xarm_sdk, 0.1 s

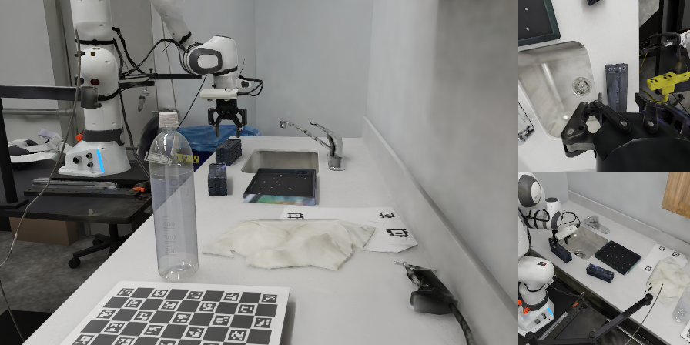R 366 200 95, 1 0 -100, -98 18 -1, 76. Camera 635 -1264 387, -10 95 -28, 99 11 -1
arm.set_servo_cartesian([365.6, 200.0, 94.8, -179.7, 0.1, -100.6])
arm.set_gripper_position(737)

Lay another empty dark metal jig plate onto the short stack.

arm.set_servo_cartesian([365.1, 212.3, 95.8, -180.0, -0.2, -97.6])
arm.set_gripper_position(742)
